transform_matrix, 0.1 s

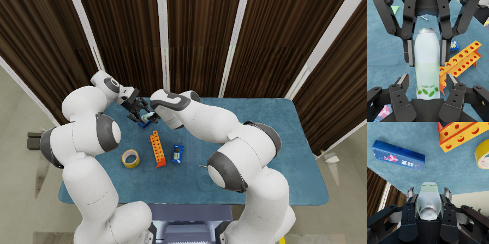R 550 189 211, 22 67 -71, -95 33 1, 34. L 561 220 180, -23 -67 -71, -95 32 1, 62. Camera -91 20 1133, 55 0 -84, 1 -100 1
right matrix: -0.237 -0.945 0.224 0.550 -0.668 0.326 0.668 0.189 -0.705 0.009 -0.709 0.211; gripper: 0.034
left matrix: -0.224 -0.946 -0.234 0.561 -0.670 0.324 -0.668 0.220 0.707 0.007 -0.707 0.180; gripper: 0.062

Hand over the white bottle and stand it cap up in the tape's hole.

right gripper: 0.000
left matrix: -0.217 -0.950 -0.226 0.561 -0.667 0.313 -0.676 0.224 0.713 0.004 -0.701 0.181
